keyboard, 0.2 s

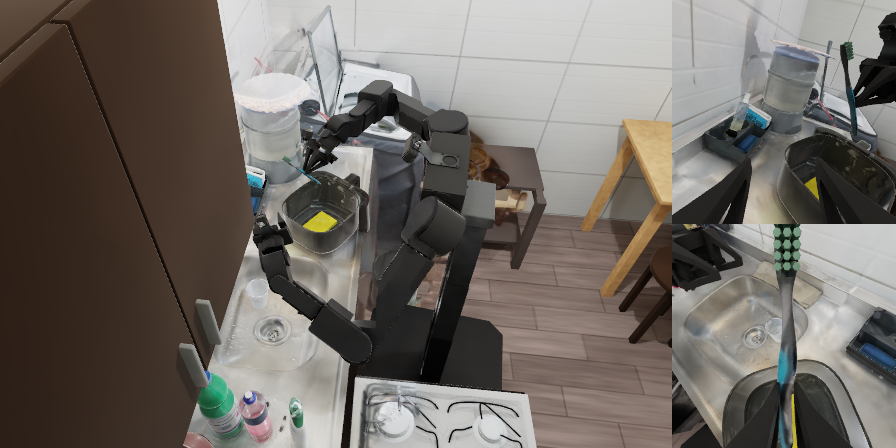R -92 1035 1219, -61 61 -51, -58 10 81, 11. L -193 1061 1028, -17 1 99, 96 -25 16, 49. Base. Camera 1470, 0 73 69, 100 0 0

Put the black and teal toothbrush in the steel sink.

R> a10 r9 s24 k1 q3 j4 x11 L> d10 r15 w6 i7 e4
